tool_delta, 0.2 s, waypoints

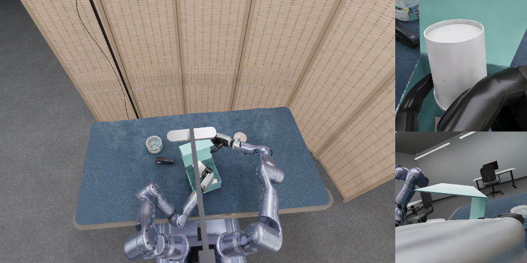R 36 1123 623, -94 -10 -33, -35 30 89, 103, tips -17 67 142, -21 155 144, -31 82 98, -43 82 79, -60 84 69. L -6 1199 507, -29 51 81, 89 -16 42, 62, tips 1 78 136, 12 128 156, 20 80 98, 33 81 79, 48 86 68. Camera 1342, -2 84 54, 100 2 0

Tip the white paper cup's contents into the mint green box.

R500500500500500500500 L502494498500500501497t500500500i500500500
